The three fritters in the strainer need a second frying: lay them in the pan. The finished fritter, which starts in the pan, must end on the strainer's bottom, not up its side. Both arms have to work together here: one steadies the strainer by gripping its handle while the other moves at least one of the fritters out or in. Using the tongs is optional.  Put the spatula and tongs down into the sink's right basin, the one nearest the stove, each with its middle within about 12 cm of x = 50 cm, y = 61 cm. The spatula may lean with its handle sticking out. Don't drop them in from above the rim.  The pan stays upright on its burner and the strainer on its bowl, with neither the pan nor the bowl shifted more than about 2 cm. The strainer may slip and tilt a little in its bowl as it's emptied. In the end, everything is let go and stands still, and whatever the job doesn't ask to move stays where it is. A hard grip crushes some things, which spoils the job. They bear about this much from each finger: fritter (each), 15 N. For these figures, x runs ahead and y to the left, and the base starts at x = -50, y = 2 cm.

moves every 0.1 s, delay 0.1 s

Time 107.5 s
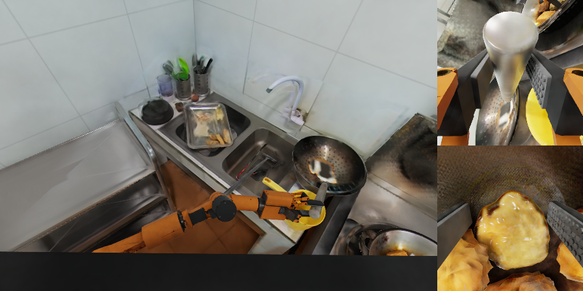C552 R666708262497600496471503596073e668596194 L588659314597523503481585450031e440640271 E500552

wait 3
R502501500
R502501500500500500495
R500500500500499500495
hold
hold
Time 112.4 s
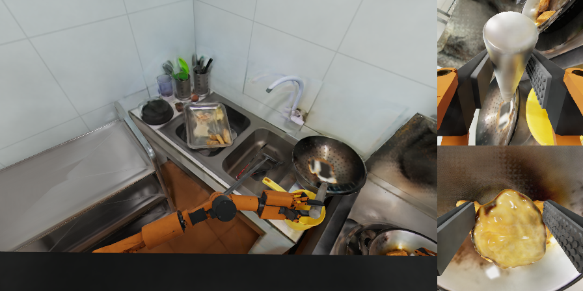C552 R658677273496600495471504596066e676587205 L588659314597523503481585450031e440640271 E500552

R483481559501499501500
R481489565
R478496566
R478498566501499501500
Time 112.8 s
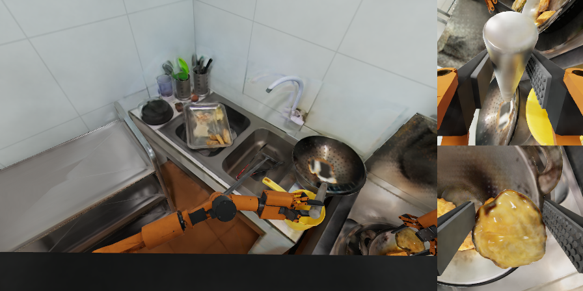C552 R650673297496600495470503595066e674603229 L588659314597523503481585450031e440640271 E500552

R478498565
R477498564501499502500
R477498562
R478499562
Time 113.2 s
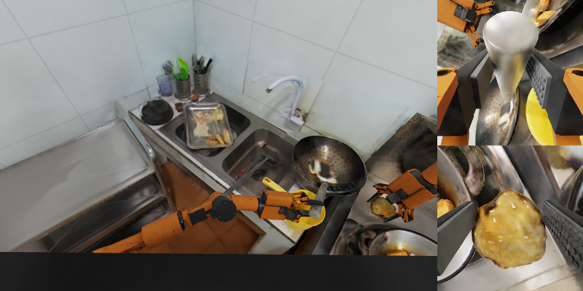C552 R642673323494600495469502595066e663615257 L588659314597523503481585450031e440640271 E500552

R478499562500499501500
R477499562500499502500
R477499562
R478500562
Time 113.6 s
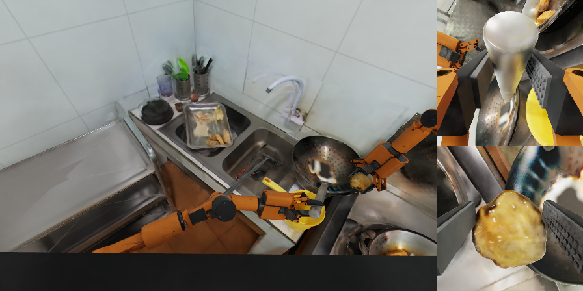C552 R634673349492600495469502595065e650615281 L587659314597523503481585450031e440640271 E500552

R478502561501499501500
R480503554
R483503547
R488502532500500501500
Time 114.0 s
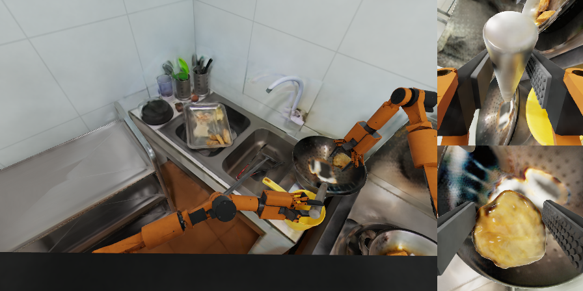C552 R626675371491599495468502595065e639610299 L587659314597523503481585450031e440640271 E500552

R491500520
R496500509
R499500503
R500500500
